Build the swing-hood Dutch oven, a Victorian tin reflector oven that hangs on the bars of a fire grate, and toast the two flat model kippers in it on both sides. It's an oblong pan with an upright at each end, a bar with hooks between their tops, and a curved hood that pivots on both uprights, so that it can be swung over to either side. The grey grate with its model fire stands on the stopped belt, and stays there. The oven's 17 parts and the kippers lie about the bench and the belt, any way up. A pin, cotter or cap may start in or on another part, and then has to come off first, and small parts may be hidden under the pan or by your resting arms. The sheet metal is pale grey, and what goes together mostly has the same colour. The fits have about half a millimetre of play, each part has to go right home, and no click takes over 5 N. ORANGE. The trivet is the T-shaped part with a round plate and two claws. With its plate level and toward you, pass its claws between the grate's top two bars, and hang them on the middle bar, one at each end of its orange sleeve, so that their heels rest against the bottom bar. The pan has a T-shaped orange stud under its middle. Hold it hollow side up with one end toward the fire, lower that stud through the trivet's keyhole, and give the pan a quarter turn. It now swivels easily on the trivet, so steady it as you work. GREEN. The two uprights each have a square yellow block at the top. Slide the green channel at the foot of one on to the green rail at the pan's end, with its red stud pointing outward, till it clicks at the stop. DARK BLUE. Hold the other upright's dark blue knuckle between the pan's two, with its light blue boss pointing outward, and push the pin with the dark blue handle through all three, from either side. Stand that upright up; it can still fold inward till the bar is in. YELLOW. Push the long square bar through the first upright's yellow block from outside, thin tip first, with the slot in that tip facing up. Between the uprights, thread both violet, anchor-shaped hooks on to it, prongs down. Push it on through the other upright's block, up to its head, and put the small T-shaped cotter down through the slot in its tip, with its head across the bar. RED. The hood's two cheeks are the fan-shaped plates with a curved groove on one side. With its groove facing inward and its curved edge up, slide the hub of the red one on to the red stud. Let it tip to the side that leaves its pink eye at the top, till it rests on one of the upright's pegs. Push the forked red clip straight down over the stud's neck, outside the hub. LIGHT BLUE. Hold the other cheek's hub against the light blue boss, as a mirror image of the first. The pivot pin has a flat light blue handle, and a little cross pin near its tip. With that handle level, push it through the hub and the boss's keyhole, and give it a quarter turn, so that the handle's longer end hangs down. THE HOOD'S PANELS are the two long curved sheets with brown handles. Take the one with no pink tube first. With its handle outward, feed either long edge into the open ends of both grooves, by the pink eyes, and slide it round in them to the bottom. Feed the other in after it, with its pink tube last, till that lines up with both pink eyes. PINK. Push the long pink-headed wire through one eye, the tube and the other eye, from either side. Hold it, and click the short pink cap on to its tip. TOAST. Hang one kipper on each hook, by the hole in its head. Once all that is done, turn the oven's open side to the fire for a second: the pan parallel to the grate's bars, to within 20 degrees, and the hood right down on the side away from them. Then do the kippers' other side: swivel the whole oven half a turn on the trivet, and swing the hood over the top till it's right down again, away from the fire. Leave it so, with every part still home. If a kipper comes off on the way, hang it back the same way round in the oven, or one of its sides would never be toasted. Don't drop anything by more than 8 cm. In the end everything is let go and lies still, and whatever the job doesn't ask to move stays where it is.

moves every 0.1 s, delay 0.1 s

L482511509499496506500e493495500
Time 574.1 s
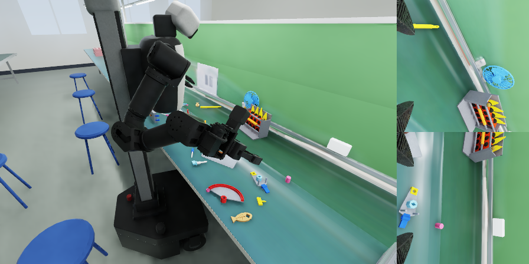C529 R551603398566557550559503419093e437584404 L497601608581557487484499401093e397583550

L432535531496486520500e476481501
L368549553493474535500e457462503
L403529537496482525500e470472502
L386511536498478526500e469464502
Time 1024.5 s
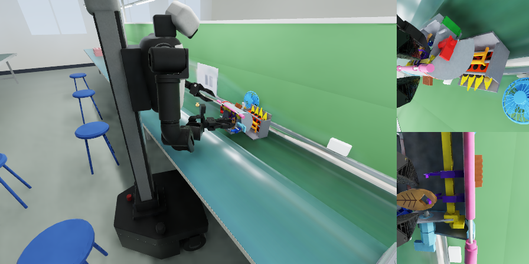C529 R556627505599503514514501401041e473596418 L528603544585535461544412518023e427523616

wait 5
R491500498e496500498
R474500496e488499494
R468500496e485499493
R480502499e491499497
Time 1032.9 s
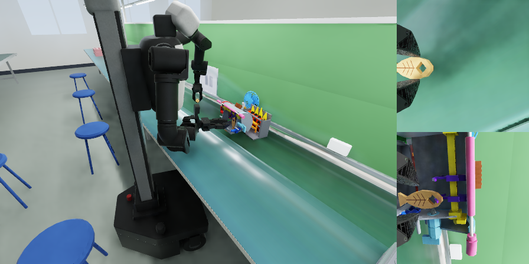C529 R547626504599503514514501401041e469595414 L500649651500597526400499501033e499513590

R481520465495494504500e484488462
R470524451493492505500e478479447
R460522445492488506500e476469438
R453516445492485507500e478458434
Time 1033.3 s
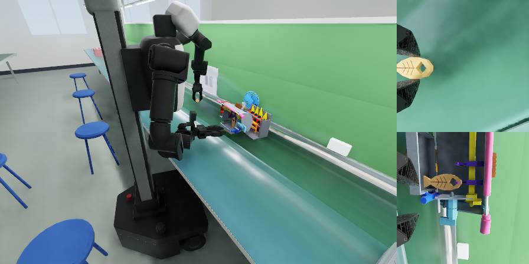C529 R538634490597509524525495403041e463589399 L500649651500597526400499501033e499513590

R448506450492483508500e484450436
R446497460494480508500e492445442
R447490471496480508500e500446451
R453488480497482507500e506453463
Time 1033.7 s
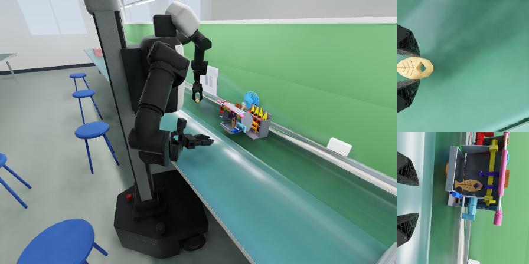C529 R517635472585523547550491414041e457571375 L500649651500597526400499501033e499513590

R462486489498485506500e509463474
R477491494499491503500e507477486
R491496499500496501500e502492495
hold
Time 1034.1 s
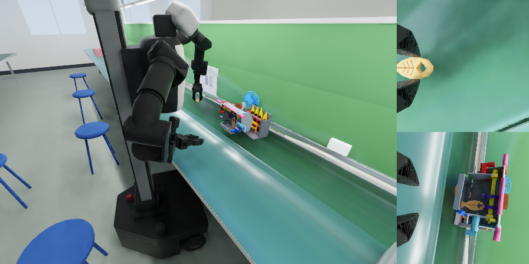C529 R504631468574529561565493425041e460557365 L500649651500597526400499501033e499513590

hold
hold
hold
L498498501500499499490e498498502
L489492506500496497490e492492507
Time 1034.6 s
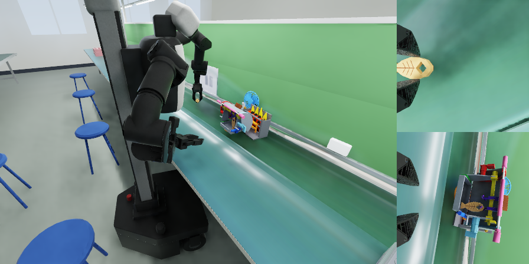C529 R504631468573529562566493425041e460557365 L500649651500597526400500501033e498512591

L476485511499492495490e483484515
L462480513498487492490e473478521
L454480507497483488490e463474525
L447483495495481486490e453472528
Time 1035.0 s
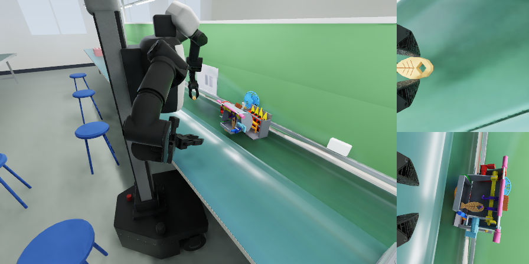C529 R504631468573529562566493425041e460557365 L491643655507597524401510489033e491506596

L446490478493479484490e444475528
L453497459490476481490e437480527
L466504437486475478490e431489525
L484507418483476475490e429500522
